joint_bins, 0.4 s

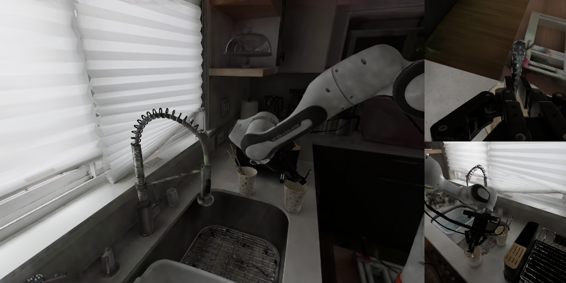R joints -20 6 2 -119 -29 81 -31, 313 -245 133, -75 -27 -60, -34 94 0, 9. Camera 329 527 558, 40 -84 -36, -90 -43 0

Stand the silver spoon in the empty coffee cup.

128 128 128 128 128 128 128 0
